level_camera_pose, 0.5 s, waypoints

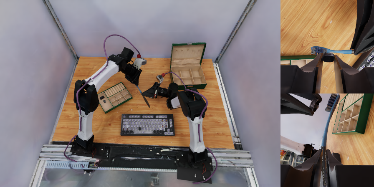R 1 856 510, -97 -4 26, 5 95 32, 8. L -45 814 569, 55 82 13, 58 -27 -77, 19. Camera 954, -2 86 51, 100 3 0
R500714378403496526505595532008 L489703392555582513558473423019

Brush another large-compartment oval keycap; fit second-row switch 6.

R500714378403496526505595532000 L488707393553584511555475420000
